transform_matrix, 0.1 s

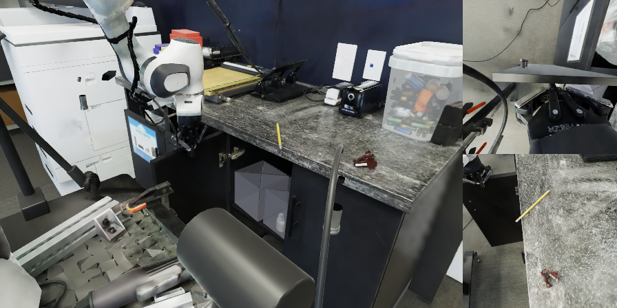R 541 329 -52, 3 11 -99, 98 20 6, 0. Camera 87 -401 401, 57 67 -48, 76 -65 0
matrix: -0.204 0.978 0.034 0.541 0.973 0.199 0.114 0.329 0.105 0.056 -0.993 -0.052; gripper: 0.000

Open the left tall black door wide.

matrix: -0.129 0.990 0.048 0.542 0.983 0.122 0.134 0.350 0.127 0.065 -0.990 -0.054
